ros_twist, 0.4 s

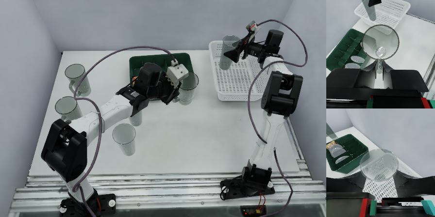R 601 -365 164, 69 71 -16, 71 -70 -4, 79. L 346 -67 209, 45 -78 -44, -88 -46 -8, 13. Camera -181 50 928, 53 -7 -84, -12 -99 1

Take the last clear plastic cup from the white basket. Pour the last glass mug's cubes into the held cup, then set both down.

right_twist: {linear: {x: -0.064, y: 0.019, z: 0.076}, angular: {x: -0.06, y: 0.09, z: 0.02}}
right_gripper: {position: 0.077}
left_twist: {linear: {x: 0.023, y: 0.002, z: 0.116}, angular: {x: -0.08, y: -0.45, z: -0.16}}
left_gripper: {position: 0.000}
